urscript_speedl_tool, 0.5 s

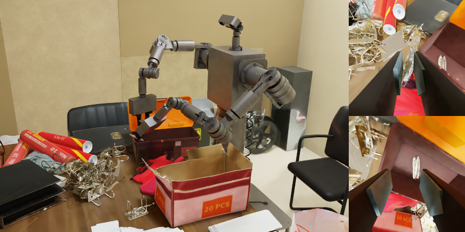R -170 730 1891, -1 100 -1, 77 1 64, 40. L -174 739 1731, -58 74 34, 52 1 85, 15. Camera 934, 0 34 94, 100 0 0

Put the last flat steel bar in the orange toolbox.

speedl(in_tool([0.000, 0.000, 0.000, 0.00, 0.00, 0.00]), a=5) # right
rq_move(131) # right
speedl(in_tool([0.027, 0.219, 0.067, -0.01, 0.03, 0.01]), a=5) # left
rq_move(255) # left
